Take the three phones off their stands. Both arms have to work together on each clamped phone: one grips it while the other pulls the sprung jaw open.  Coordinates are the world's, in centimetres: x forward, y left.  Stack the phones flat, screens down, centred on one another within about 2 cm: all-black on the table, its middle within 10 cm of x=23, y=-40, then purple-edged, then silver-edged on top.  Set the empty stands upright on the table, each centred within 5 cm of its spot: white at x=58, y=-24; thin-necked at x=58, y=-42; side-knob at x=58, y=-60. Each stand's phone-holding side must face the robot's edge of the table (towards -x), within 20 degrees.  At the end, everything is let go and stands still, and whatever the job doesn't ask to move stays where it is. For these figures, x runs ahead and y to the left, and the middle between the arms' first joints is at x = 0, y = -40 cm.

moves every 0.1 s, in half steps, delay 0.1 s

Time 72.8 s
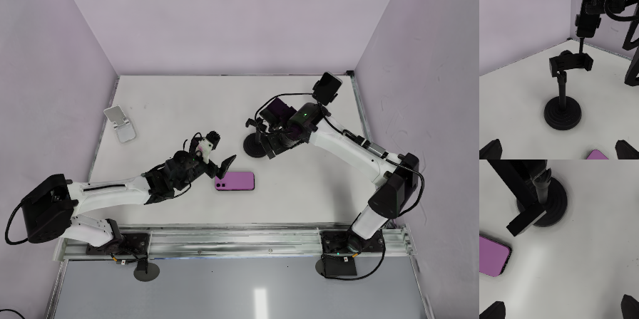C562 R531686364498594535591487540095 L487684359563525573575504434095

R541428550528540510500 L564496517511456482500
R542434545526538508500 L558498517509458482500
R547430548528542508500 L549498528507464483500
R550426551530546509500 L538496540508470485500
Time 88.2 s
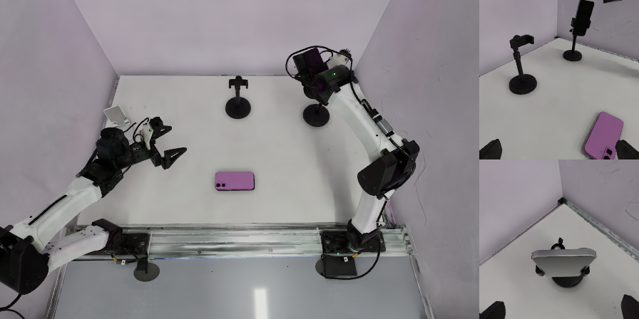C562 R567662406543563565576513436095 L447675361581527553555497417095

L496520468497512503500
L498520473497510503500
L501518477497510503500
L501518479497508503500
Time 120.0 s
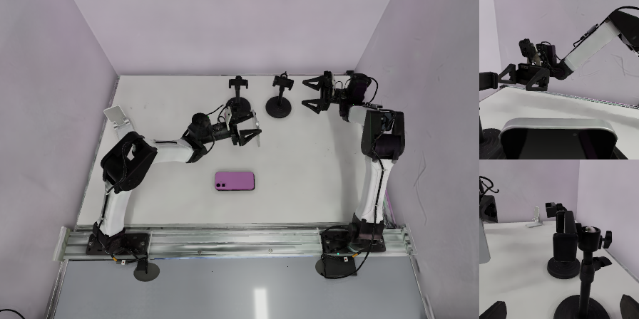C562 R555695421401502514514500599095 L512683383597492522522495403071

R447528416493482492500 L499450496508502487490
R448528412489480491500 L497452497508500487490
R451532407487480492500 L499456496509500489490
R450518405486480490500 L498458494507500489490
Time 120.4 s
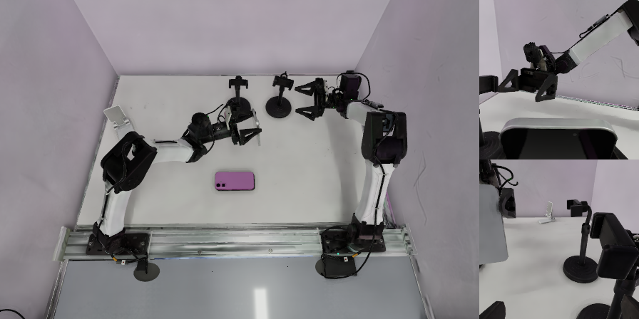C562 R547696411400507506506499600095 L512682383597491522522495403071

R447494404491478490500 L498460494507500489490
R445468404494476489500 L498460494507500489490
R446452406497474490500 L496460495507500489490
R456456416498476492500 L496460495507500489490
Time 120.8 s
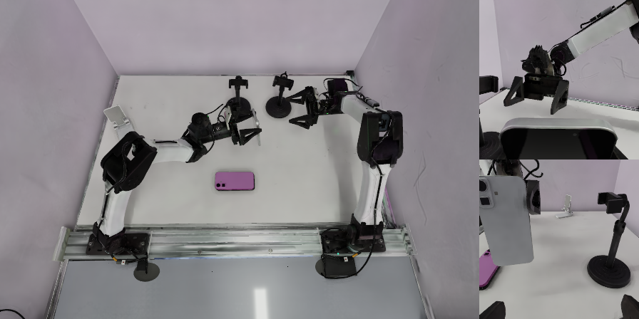C562 R539694401401513495495499600095 L512682383597491522522495403071

R457460419496478493500 L496460495507500489490
R461466425492480494500 L498460494507502489490
R461468433492482494500 L496460495507500489490
R465466444494484496500 L497462497507500489490
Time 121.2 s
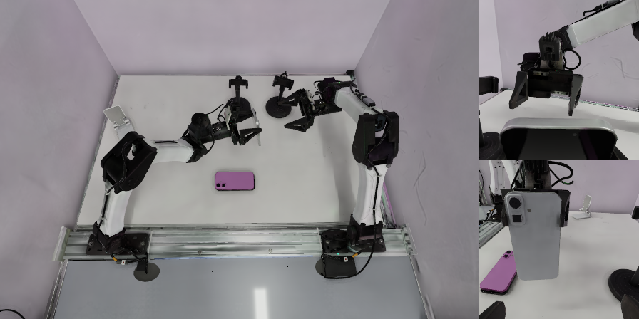C562 R532689392403517484484499599095 L512682383597490522522496402071

R470466453495488497500 L497464497508500491490
R483474468495492497500 L497466497506500492490
R484484476494496500500 L499468496506500492490
R481492481494498500500 L499468496506502492490
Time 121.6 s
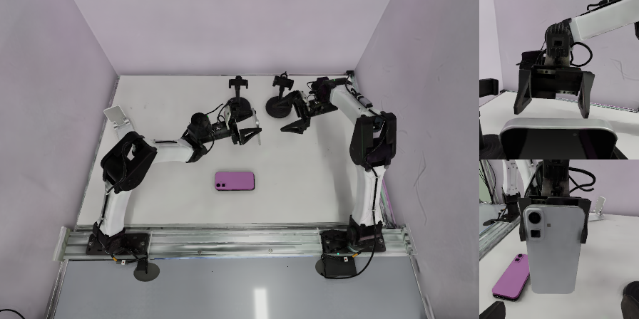C562 R529686387404519480479498598095 L512681383597489522522496402071

R477496482494498500500 L499468496506500492490
R477500480492498501500 L497468497506500492490
R479504486490498501500 L499468496506500492490
R481510487487500500500 L497468497506500492490
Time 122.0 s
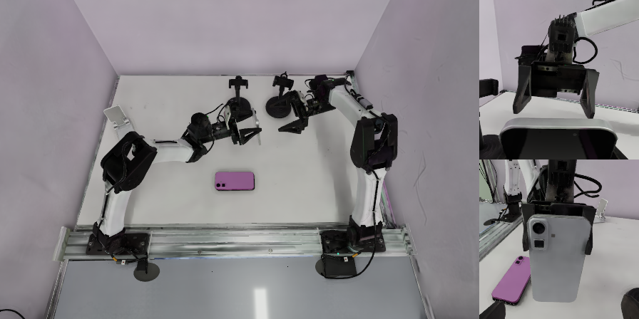C562 R526684386404519479478496597095 L512681383597489522522496402071

R481512487487500500500 L499468496506500494490
R485510486487500500500 L497468497506500494490
R488506489490500501500 L499470496506500494490
R492504490490500501500 L497470497506500494490
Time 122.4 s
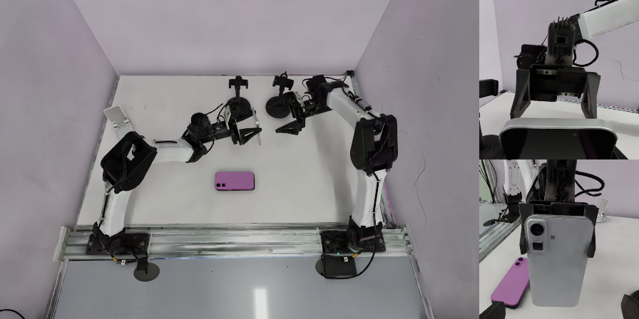C562 R524684385404519479478497597095 L512681383597489522522496402071

R496508489490500501500 L499470496506500494490
R498508488490500501500 L497470497506500494490
R498508486490500501500 L499470496506500494490
R498506486490500501500 L499470496506500494490
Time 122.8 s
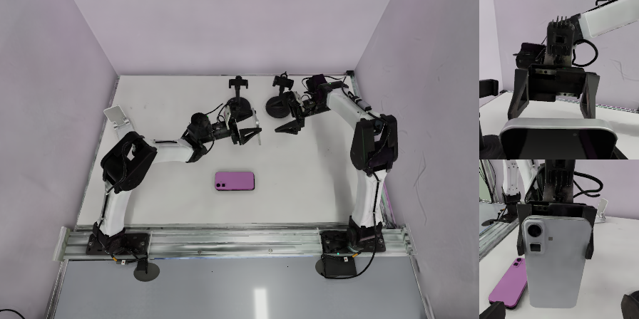C562 R524685386404519479478496598095 L512681383597489522522496402071

R498506486490500501500 L499468496506500494490
R498504488490500501500 L497470497506500494490
R498506486487500500500 L497470497506500494490
R498508486487498500500 L497470497506500494490
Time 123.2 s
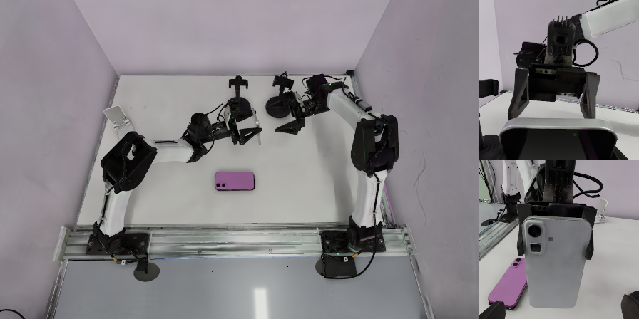C562 R524685386404519480478496598095 L512681383597489522522496402071

R498508486487498500500 L499470496506500494490
R498508486487498500500 L499470496506500494490
R496506489490498501500 L499470496506500494490
R497506490492498501500 L497470497506500494490
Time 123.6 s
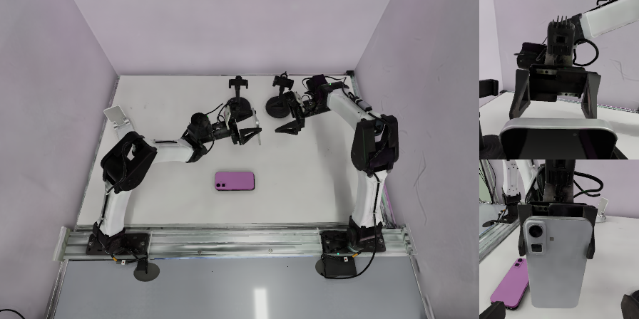C562 R524685385404519479478498598095 L512681383597489522522496402071

R497506490492498501500 L497470497506500494490
R497506490492498501500 L497472499504500494490
R497506490492500502500 L497472499504500494490
R496506493492500502500 L499474496504500494490
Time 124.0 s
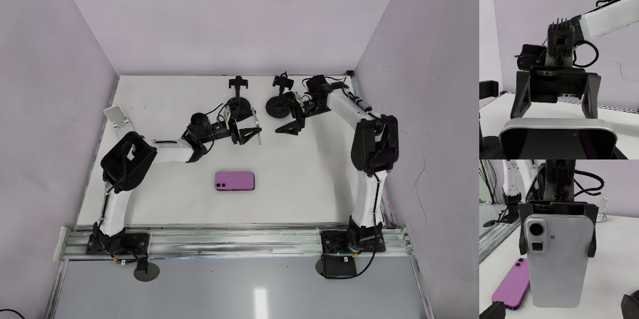C562 R524685385404520479478498598095 L512681383597488522522496402071

R496506493492500502500 L499474496504500494490
R496506489490498501500 L499474496504500494490
R498506488490498501500 L497474499504500494490
R498506486490498501500 L497476499504500494490
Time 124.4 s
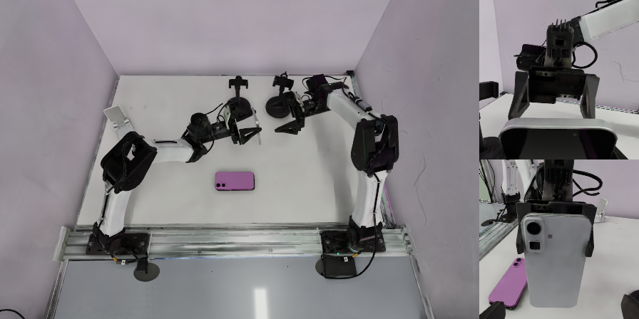C562 R524685386404520480479497598095 L512680383597488522522497402071

R496506489490498501500 L497476499
R496506489490498501500 L499478498
R496506489490498501500 L499480498
R497504490490498501500 L499480498
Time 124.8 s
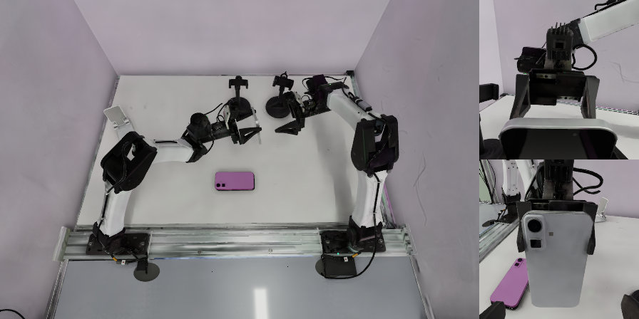C562 R524685385404520479479498598095 L512680383597487522522497402071

R497504490492498502500 L497482499
R497504490492498502500 L497482499
R495504491492498502500 L499482498
R495504491492498502500 L499484498
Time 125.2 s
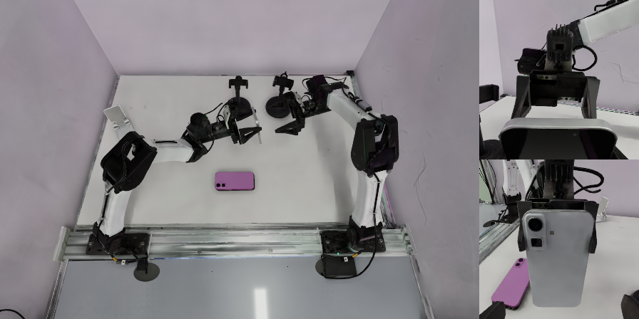C562 R524685385404520479478498598095 L512679383597486522521498402071

R495504491492498502500 L499484498
R495504491492498502500 L497484499
R496504493492498502500 L499486498
R492506490492500502500 L499486498
R491508490492500502500 L499486498
R483514487492500502500 L497486499
R474512485493498504500 L497486499
R467512483492498507500 L499486498
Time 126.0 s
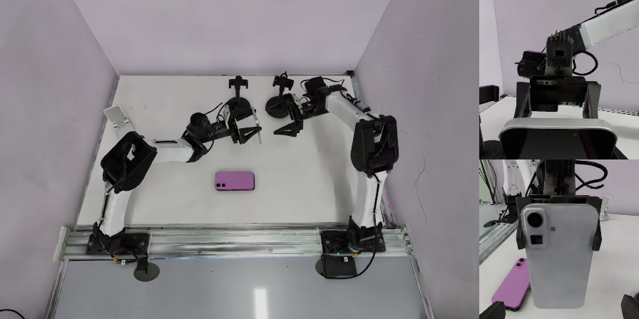C562 R522687384404519478478501598095 L512679383597486522521498402071

R463514483493498511500 L499486498
R463512485491500511500 L499486498
R465504488494500513500 L499488498
R473490496497498511500 L499488498
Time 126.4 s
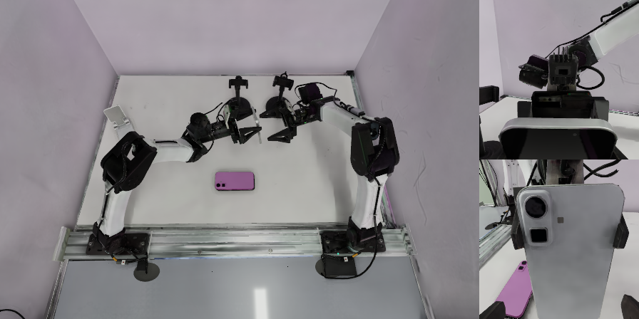C562 R516692380404518478478505597095 L512679383597486522521498402071

R475484500499498511500 L499488498
R480484496501498508500 L497488499
R480490492498498507500 L497488499
R481494487497498505500 L499488498
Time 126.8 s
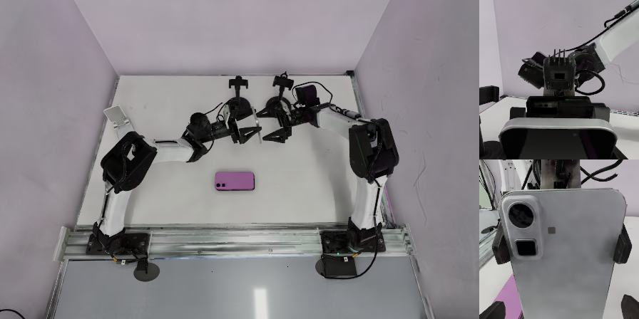C562 R512691381404515478478503597095 L512679383597486522521497402071

R482494489 L499488498
R484494490 L499488498
R486496490 L497488499
R491496492 L499488498
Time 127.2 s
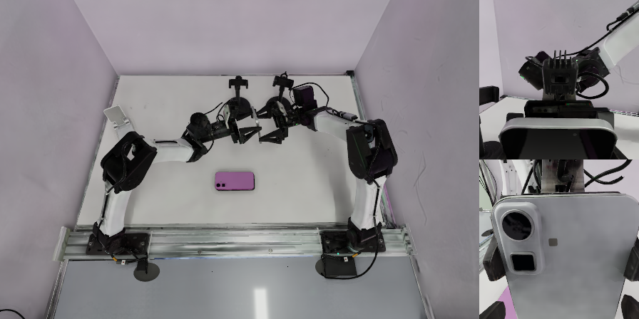C562 R510691380404514477477503597095 L512679383597486522521497402071

R494498494 L499490498
R498500494498500501460 L499490498
R500500494498500501460 L497490499
R500502494498500501460 L499490498
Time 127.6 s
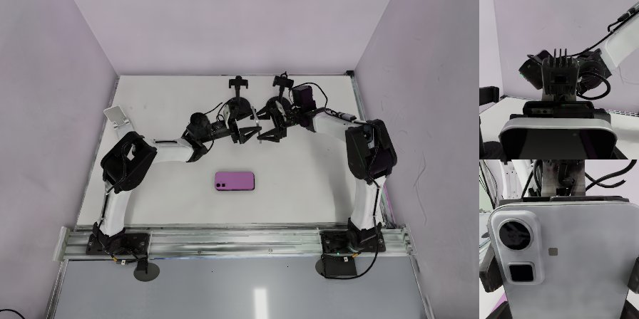C562 R509691380404514477477502597071 L512679383597486521521497402071

R501502491496500501460 L498490501
R501502491498500501460 L498490501
R501502491498500501460 L498490501
R501500491 L498490501
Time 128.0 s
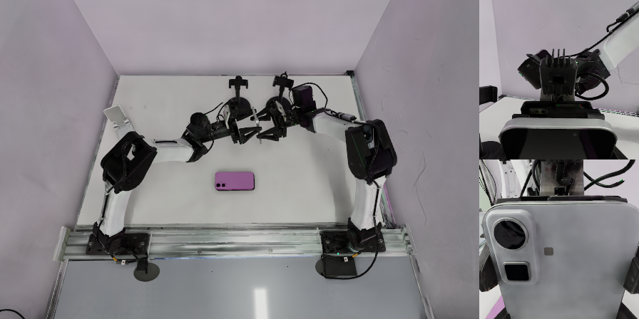C562 R509691380404513477477503597071 L512679383597486521521497402071

R501500491 L498490501
R501500491 L498490501
R501500491 L498490501
R501500491 L498490501
R500500494 L498490501
R500502494 L498490501
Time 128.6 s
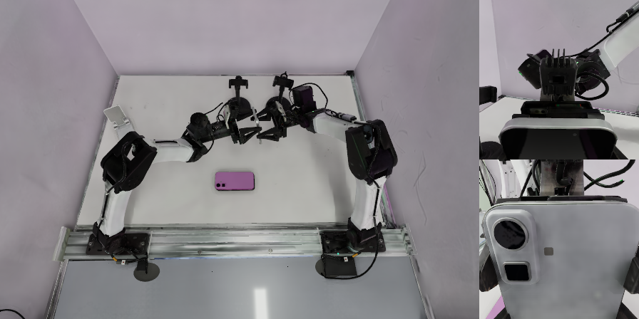C562 R509691380403513478478502597071 L512679383597486521520497402071

R500502494 L498490501
R500502494 L497492503
R500502494 L497492503
R500502494 L496492501
R500502494 L498490501
R500502494 L498490501
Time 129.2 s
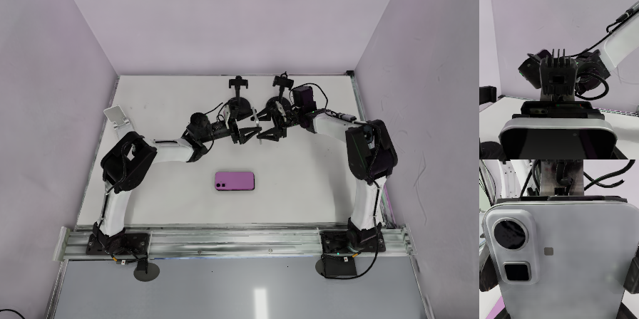C562 R509691380403513478478502598071 L512679383597486520520497402071

R500500494 L498490501
R501500496 L497492503
R499502496 L497492503
R499502496 L497492503
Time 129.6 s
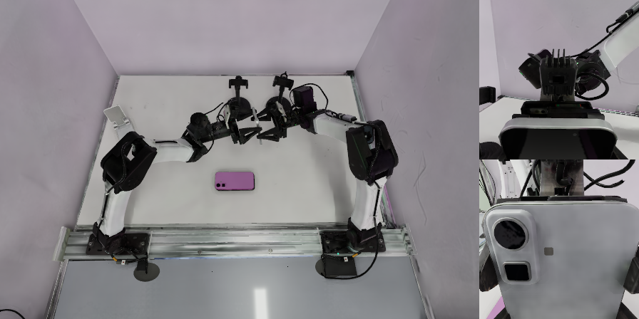C562 R509690380403513478478502598071 L512678382597486520520497402071

R499502496 L499492503
R499502496 L499492503
R499502496 L499492503
R499502496 L499492503
R499502496 L499492503
R499502496 L497492503
R499502496 L497492503
R499502496 L497494503
R499504496 L499494503
R499504496 L499494503
R499504496 L499494503500498500525
R499504496 L497494503500498500525
R501504496 L497494503500498500524
L501514502
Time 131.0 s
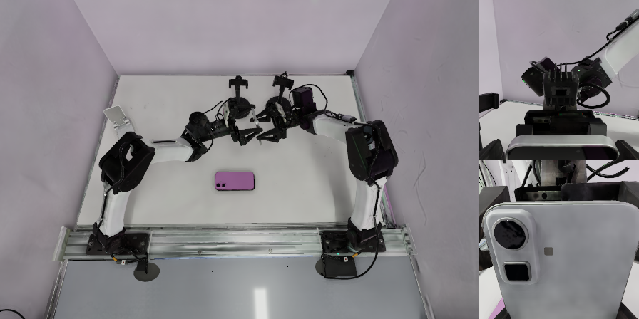C562 R509691378404513477477504597071 L511670382596480521522501402095

R504496507 L507544502492502509500
R505496509 L509566503487502513500
R505496509 L509570503487502513500
R505496509 L499572503486502515500
